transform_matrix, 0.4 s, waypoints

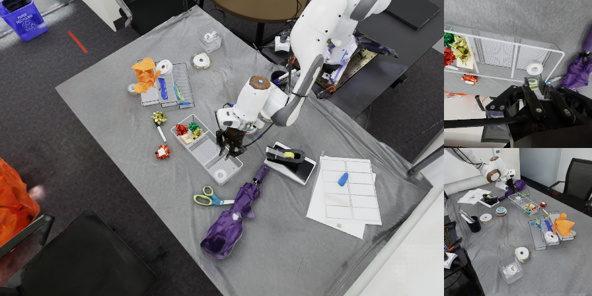R 780 74 116, 45 1 -89, -12 99 -5, 27. Camera 1107 418 1129, -30 -33 -89, -74 67 0
matrix: -0.883 -0.125 0.452 0.780 -0.134 0.991 0.012 0.074 -0.450 -0.050 -0.892 0.116; gripper: 0.027

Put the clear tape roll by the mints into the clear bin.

matrix: -0.827 0.005 0.562 0.815 0.002 1.000 -0.005 0.082 -0.562 -0.003 -0.827 0.109
